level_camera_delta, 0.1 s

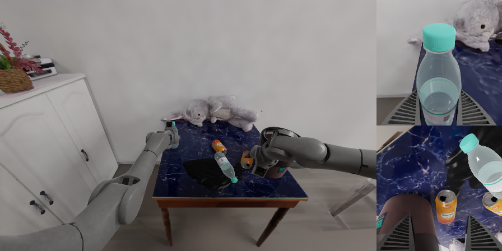R 357 552 514, 21 80 57, -85 -14 51, 95. L -103 597 780, 3 58 81, 100 0 -4, 67. Base. Camera 696, 0 54 84, 100 0 0

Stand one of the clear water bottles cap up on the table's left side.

R500500500500500500501 L501501499500500500498
